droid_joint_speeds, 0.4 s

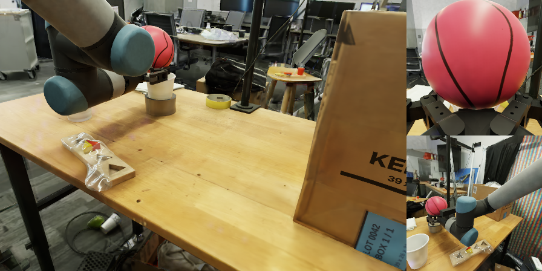R joints -181 -72 115 -43 -279 180, 668 157 135, 99 13 1, 13 -99 0, 85. Camera 115 -371 312, 76 48 -44, 56 -83 6

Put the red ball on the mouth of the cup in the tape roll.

[0.00, 0.00, -0.15, 0.44, 0.01, -0.05, 0.00]
